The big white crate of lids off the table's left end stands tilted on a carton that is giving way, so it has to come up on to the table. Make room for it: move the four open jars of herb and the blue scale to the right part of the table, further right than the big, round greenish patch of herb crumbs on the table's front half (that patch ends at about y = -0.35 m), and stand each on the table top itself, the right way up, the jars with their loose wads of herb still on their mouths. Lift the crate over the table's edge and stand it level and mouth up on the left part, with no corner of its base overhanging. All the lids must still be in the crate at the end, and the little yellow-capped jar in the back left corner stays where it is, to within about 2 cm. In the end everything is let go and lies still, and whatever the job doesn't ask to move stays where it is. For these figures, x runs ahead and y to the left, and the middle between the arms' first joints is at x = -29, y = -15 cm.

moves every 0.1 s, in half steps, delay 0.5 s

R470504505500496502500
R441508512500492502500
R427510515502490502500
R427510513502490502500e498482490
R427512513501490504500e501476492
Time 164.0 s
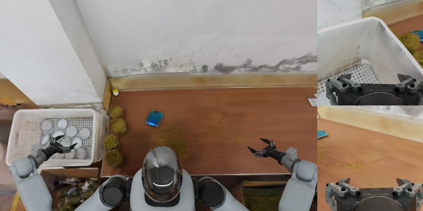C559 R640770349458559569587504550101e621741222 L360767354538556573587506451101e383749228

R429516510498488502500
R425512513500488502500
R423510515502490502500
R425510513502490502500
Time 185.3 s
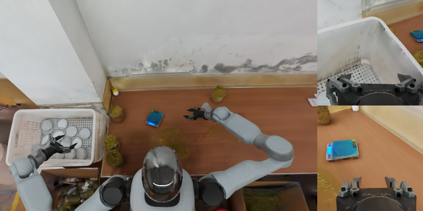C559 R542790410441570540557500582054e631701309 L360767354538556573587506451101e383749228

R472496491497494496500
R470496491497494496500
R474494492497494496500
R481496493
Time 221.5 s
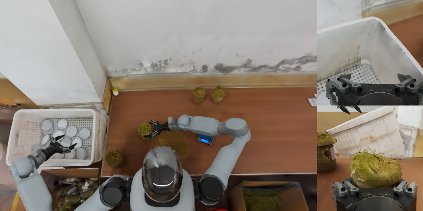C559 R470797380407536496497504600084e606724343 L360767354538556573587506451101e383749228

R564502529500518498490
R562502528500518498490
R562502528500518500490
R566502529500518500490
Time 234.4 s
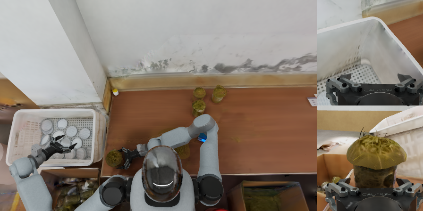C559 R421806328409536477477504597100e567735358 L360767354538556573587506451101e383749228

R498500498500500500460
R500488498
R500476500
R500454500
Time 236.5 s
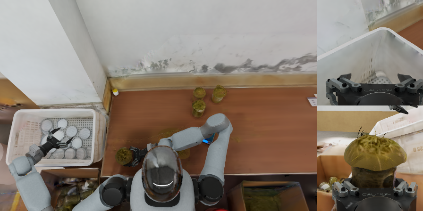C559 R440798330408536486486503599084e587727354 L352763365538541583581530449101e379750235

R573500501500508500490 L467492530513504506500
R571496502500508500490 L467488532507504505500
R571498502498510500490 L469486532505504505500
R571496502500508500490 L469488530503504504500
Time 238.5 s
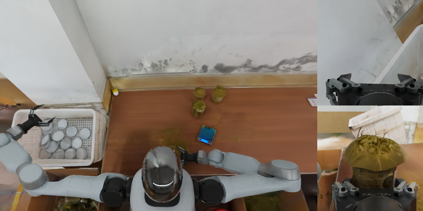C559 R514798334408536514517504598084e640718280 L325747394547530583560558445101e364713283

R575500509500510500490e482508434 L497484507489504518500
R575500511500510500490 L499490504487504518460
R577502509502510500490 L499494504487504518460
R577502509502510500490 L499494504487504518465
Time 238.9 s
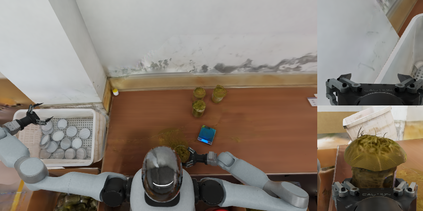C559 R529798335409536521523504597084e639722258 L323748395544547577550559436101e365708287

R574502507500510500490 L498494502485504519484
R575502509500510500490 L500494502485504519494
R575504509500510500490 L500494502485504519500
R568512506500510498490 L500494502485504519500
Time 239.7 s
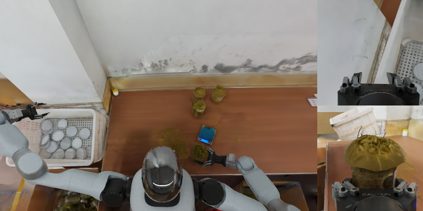C559 R558798338412535531535504594084e633726239 L323745396531571563530555422056e368700291

R511518502 L500496498486504515500
R509518503e501512506 L502492502488504514500
R508514501e498514500 L500498498490502512500
R504512499 L500500498490502512500
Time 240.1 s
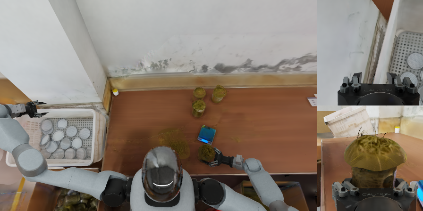C559 R568801339413536535539504592084e633726238 L323744396524579556523552417056e369695293

R502512500 L502496498489502516500
R500512500 L502494500487504517500
R500508500 L506496501490504512500
R500504500500500500517e495514493 L499496496487504517500
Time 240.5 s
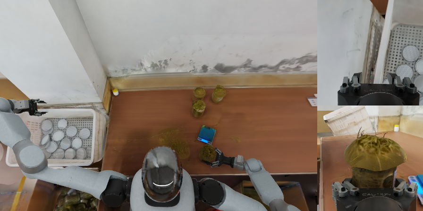C559 R569804339413536534538504592084e634727239 L323743396518585549516547413056e371691295

R500502502502500500517e494516491 L499496494480504524500
R500502500502500500516 L504494501487504517500
R500502500500500500506 L507498503497502505500
L497504496
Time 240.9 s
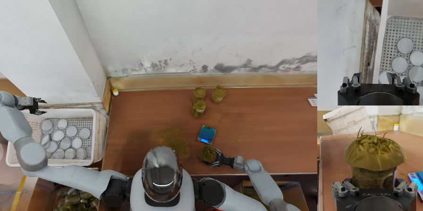C559 R569806339413536535538504592084e634728240 L323742396509591541509540409056e373686297

R500500500
hold
hold
R523492490 L501528506500504500500
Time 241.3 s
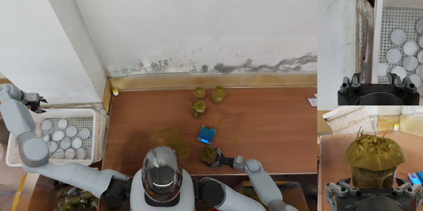C559 R569806339413536535538503592100e633729239 L324742396500594533504533406056e376683299

R543482480 L502554512
R559480480 L504568511498506500500
R559478480 L502564514500506500500
R561478479 L503564516
R561478479 L503566516
R561480479 L503560520
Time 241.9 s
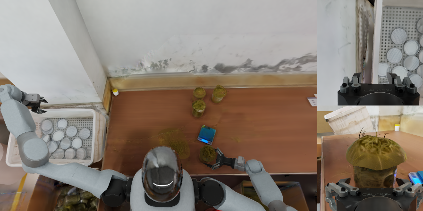C559 R573805337413535534538504592100e632729237 L324747397500594534502534406056e375684299

R561480479 L501558518
R538488487 L501544516
R514496498 L500532514
Re505484505 L502514510500502500460
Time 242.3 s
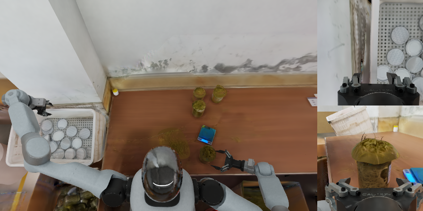C559 R583801332413535534538504592100e630729232 L324758400501594534500534406056e374687301

Re505486505 L501502504500500500460e496510501
L501496504500500500460e495508497
L502500502500500500474
L500502498500500500484
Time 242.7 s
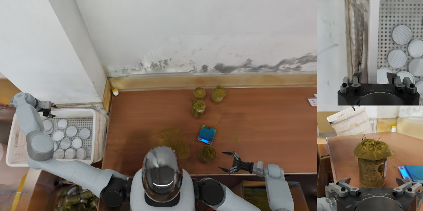C559 R592798329413536535539504592100e629728230 L324770404501594533500533406056e374691305

L500502500500500500484
L500504500500500500484
L500494486504500499490
L499484474508500499490
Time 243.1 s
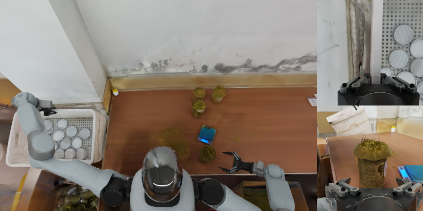C559 R592797329413536535539504592100e629727231 L324770404501594533500533406017e374692306

L497472462512500498490
L496462456514500500490
Re505486507 L498452456514500502490
Re506484509 L504442465516502501490
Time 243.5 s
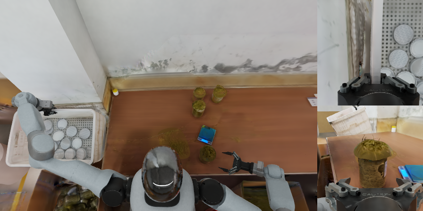C559 R592797329413536535539504592100e629727231 L324770404501594534500534406017e373693304

L506430475512502500490
L503424481508500499490
L497416484506498501490e499502480
L493416485507498503490e504486485
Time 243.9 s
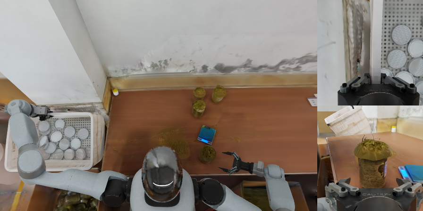C559 R592797329413536535539504592100e629727231 L322765394501591540501540409017e368695288

L496414489504498501490
L494410491
L488408490505496503490
L490406492505496503490
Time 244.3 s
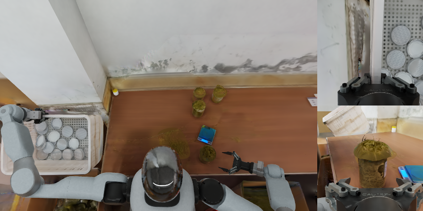C559 R592797329413536535538504592100e630726232 L323755387502589545501545411017e365702277

L495406493505496503490e520436499
Re503490506 L493406493505498503490e524432500
Re503488506 L489436494505498503490
L491448493
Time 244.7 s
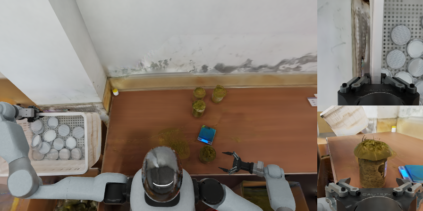C559 R592797329413536535538504592100e630725232 L322742384502589545502545411017e367697275

L497446494502498502490e518460501
L497434496505498503490e523450502
L491446497505498505490
L493462495
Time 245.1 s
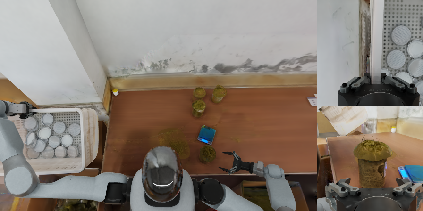C559 R592797329413536535538504592100e630724232 L321727381500588547503547412017e370687276

L497462496
L498458500e519466505
L498458502503498504490e519464505
L496464501
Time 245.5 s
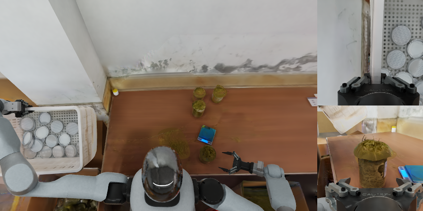C559 R592797329413536535538504592100e630724232 L321721380500588547504547412017e373681276

L495470497
L498468500
L500462502
L500464502e516472501
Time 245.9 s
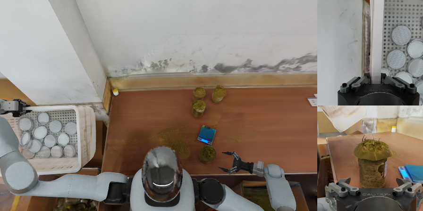C559 R592797329413536535538504592100e631724232 L321717380500588547504547412017e374678277

L500470502e516474499
L496476503
L496482501
L498480502
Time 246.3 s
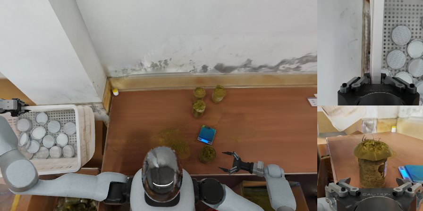C559 R592797329413536535538504592100e631724232 L320716379499589546505546411017e375676278

L498478502
L500482502
L500488502
L500494502
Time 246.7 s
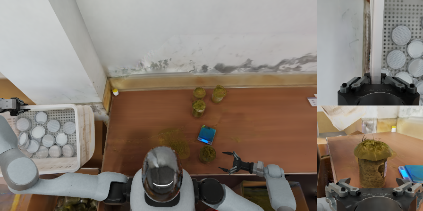C559 R592797329413536535538504592100e631724232 L320715379499588547505547412017e377674278

hold
hold
hold
hold
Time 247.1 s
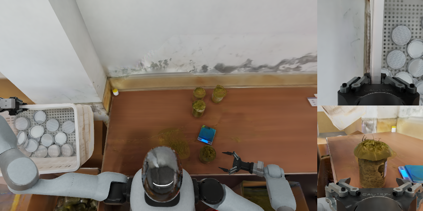C559 R592797329413536535538504592100e631724232 L320712379498588548505548412017e377673278

hold
L531500503502498500490
L562500504
L556502505
L553508503498500500490e520474476
L559508502e527464471
L574504503498498500490
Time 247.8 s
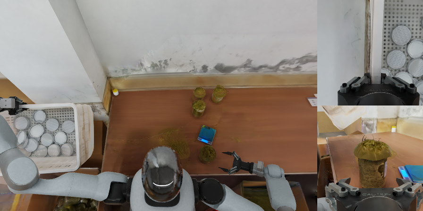C559 R592797329413536535538504592100e631724232 L320712379498588548505548412017e377673277

L574508503
L573510501498498500490
L572506504
L572504504500498500490e529470481
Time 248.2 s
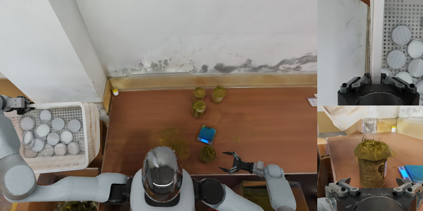C559 R592797329413536535538504592100e631724232 L331711380497587549507549413017e380670270

L574506503e531468482
L569506502498498500490
L569508500
L574504503500498502490
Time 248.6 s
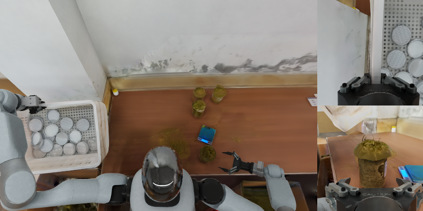C559 R592797329413536535538504592100e631724232 L346711381496588548508548413017e385664264

L574500507
L572502506500500500490
L572506504498498500490
L570504504
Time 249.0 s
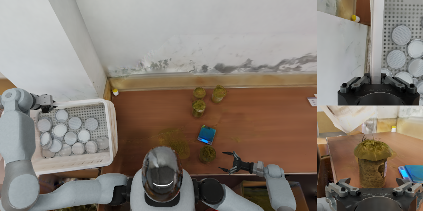C559 R592797329413536535538504592100e631724232 L362712381494588547510548413016e391658260

L570504506500498500490
L572504506
L570504506500498500490
L568504504e507494503
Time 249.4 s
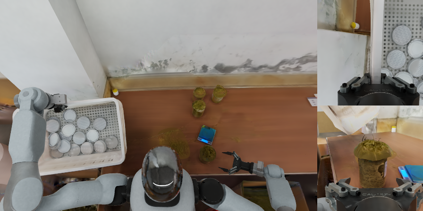C559 R592797329413536535538504592100e631724232 L377712382493588547512548413016e395655259

L570504504e505496505
L570504506500500500490
L570504506
L568504506
